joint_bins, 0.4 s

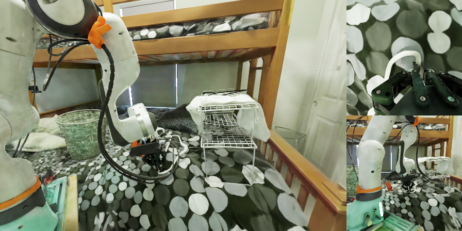R joints -22 25 26 -140 -80 160 28, 464 64 59, 20 -17 -96, -72 64 -26, 10. Camera 205 -492 523, 52 81 -29, 83 -55 -4

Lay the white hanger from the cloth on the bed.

127 129 129 129 126 127 129 65
